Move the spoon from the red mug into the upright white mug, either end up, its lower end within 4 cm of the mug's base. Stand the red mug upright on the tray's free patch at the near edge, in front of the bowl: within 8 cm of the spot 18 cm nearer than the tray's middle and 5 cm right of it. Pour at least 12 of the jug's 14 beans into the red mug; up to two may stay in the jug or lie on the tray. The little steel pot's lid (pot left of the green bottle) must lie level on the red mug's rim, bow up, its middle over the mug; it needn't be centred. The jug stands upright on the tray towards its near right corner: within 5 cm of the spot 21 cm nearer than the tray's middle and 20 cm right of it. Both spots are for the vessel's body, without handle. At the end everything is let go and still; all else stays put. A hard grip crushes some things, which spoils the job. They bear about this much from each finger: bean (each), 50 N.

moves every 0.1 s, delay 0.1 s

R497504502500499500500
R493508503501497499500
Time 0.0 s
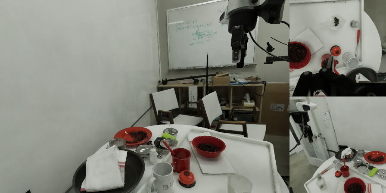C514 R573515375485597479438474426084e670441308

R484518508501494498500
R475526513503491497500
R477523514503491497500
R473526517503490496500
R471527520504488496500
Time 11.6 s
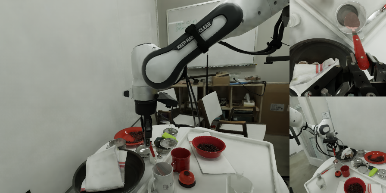C514 R495580379495600497510497401018e601471337

R505521504503502499490
R505521504503502500490
R505521504503502500490
R505520503503502499490
R505516503503502499490
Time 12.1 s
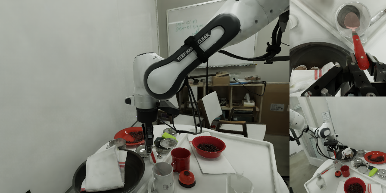C514 R496586379495600497510497401018e600473338

R503514503503502499490
R503514503503502499490
R503515503503502499490
R503515503503502499490
R503513503503502500490
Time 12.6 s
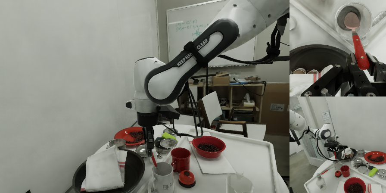C514 R496590379495600497510497401018e599475338

R503510503503502500490
R503507503503501499490
R503506503503501499490
R503505503503501499490
R503505503503502499490
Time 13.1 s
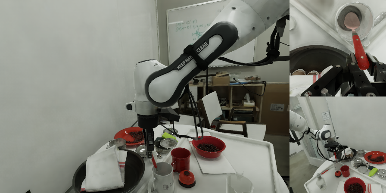C514 R496591379495600497510498400018e599475339

R502504502502501499531
R501503501502501500531
R500501500501500500530
R500500500501500500522
R501499500500500500513
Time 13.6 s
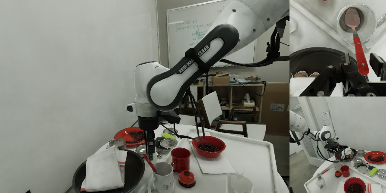C514 R497593380495600499508500400039e599475339

R501499500500500500505
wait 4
R504495500
R507491500
R519482506499502500500
R529474511498504500500
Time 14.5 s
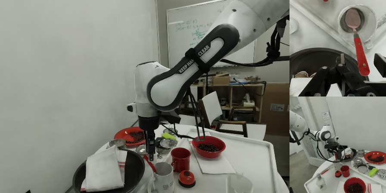C514 R497592381496600500508500400048e599475338

R537478520497508500500
R540485525495511500500
R540493527493514500500
R538499528492515500500
R536502528492515500500
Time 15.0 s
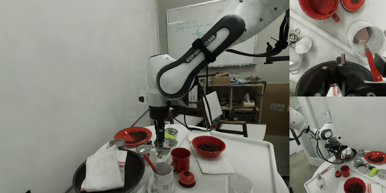C514 R509588391496600499497499400048e605469340

R533502527492515501500
R532502527492515501500
R531501527492515501500
R530501527493515501500
R530505525493515501500
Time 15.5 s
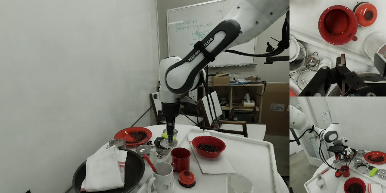C514 R523590405496600493478492403048e609468346

R528508523493514501500
R525510520493513501500
R517509514493510501500
R511512510494508501494
R506514507495506501494
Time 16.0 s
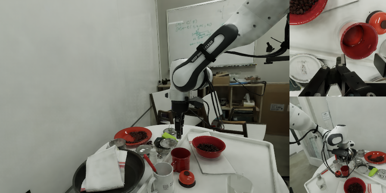C514 R534593415494599489463488408048e612469351

R504514505495505501495
R502513504496504501500
R500511505496504501500
R499509505497503502500
R497509505497503502500
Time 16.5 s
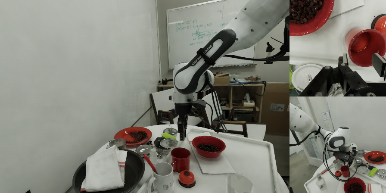C514 R538598417495599487459486410042e613470353

R497509506497503502500
R497509506497503502500
R495507505497503503500
R493505504498502503500
R491503503498501503500
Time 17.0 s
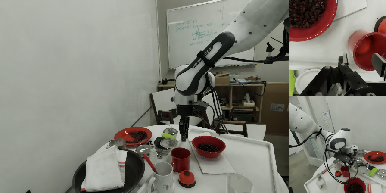C514 R540600418495599486456485411042e613471354

R491502502498501502500
R491502501498501502500
R491502501498501502500
R492502502
R493502501
